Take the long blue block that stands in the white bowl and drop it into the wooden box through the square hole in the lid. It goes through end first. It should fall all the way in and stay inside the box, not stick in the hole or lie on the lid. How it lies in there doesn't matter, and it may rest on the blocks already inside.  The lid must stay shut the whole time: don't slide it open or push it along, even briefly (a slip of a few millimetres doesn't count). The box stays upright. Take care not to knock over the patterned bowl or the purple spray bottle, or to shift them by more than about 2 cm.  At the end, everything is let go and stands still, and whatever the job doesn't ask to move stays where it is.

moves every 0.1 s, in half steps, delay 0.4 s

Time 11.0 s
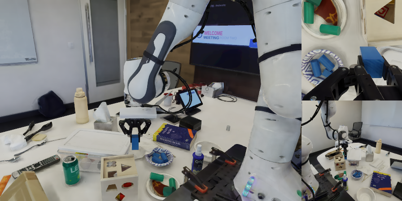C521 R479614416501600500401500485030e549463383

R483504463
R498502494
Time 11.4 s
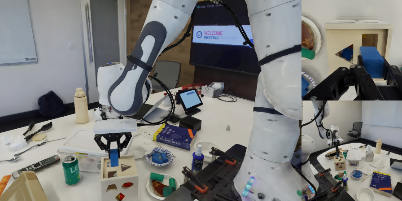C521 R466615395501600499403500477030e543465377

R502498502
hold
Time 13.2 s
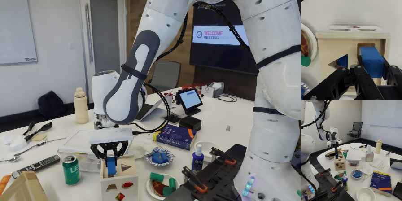C521 R466622394503600498402503478030e538469378

R504502498
R504502498
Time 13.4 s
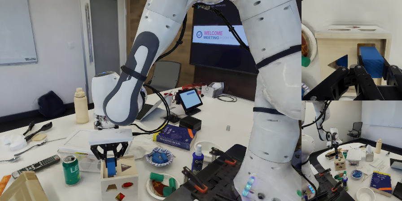C521 R466623395503600498402503478030e537469378

R504502498
R504502498
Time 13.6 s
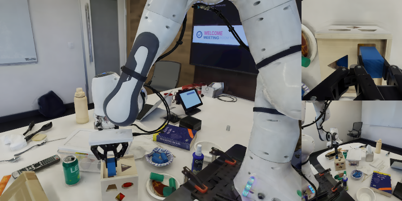C521 R466623395503600498402503478030e537469378

R504500498
R502498498
R500496498
R500496498
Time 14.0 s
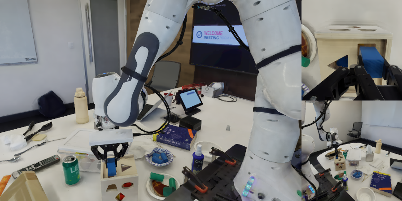C521 R466623395502600499402502478030e537469378

R500496498
R500496498
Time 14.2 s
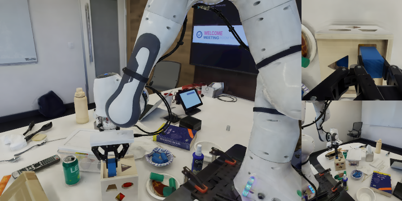C521 R466623395502600499402501478030e537469378

R502496498
R502496500
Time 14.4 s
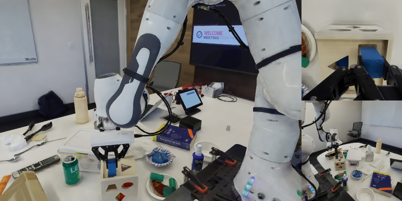C521 R466624394501600499403501478030e537469378

R502496500
R502496500
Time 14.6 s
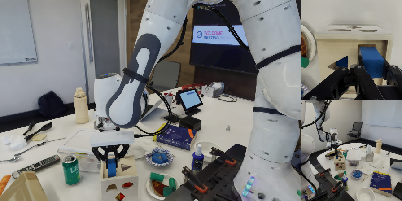C521 R466624394501600499403501478030e537469378

hold
hold
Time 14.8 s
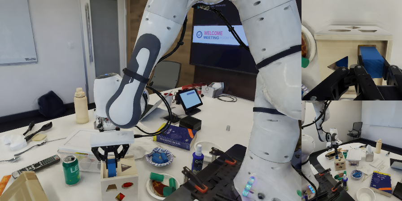C521 R466623394501600499403501478030e537469378

hold
hold
hold
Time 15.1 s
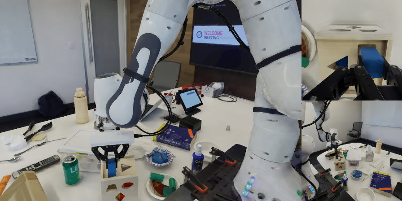C521 R466623394501600499403501478030e537469378

R496504500
R492508502
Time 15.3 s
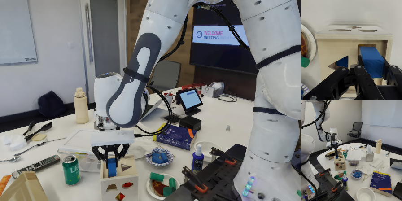C521 R467623394501600499403501478030e537469378

R492510502
R492514502
R492516502
R492520502
R492524502
R492526502
R494524500
R496522500
R496520500
R494518500
R494516502
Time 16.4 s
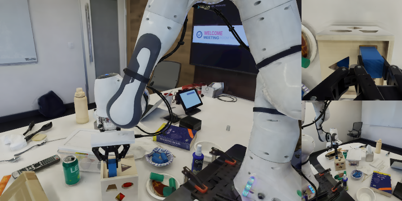C521 R467624394502600499403501478030e537469378

R494516502
R494516502
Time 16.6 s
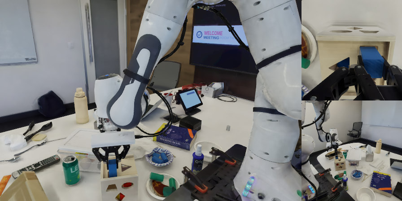C521 R467624394502600499403501478030e537469378

R494516502
R494516502
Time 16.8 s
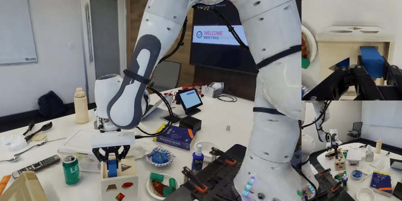C521 R467624394501600499403501478030e537470378

R494512502
R494506502
R492502502
R494498502
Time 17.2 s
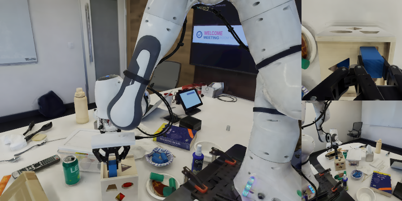C521 R467625394501600499403501478030e536470378

R496498500
hold
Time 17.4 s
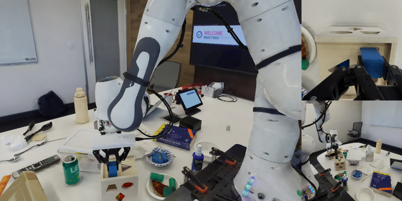C521 R467626394501600499403501478030e536471378

hold
hold
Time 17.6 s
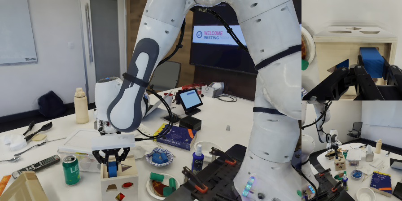C521 R467627394501600499403501478030e535471378

hold
R502498500500500498516
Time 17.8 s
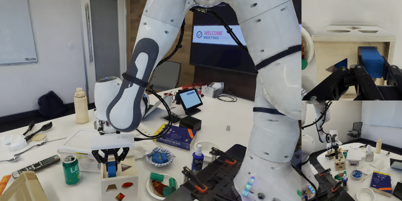C521 R466626394501600499403501478030e535471378

R502498500500498498516
R502498500500498498516
R502498500500500498510
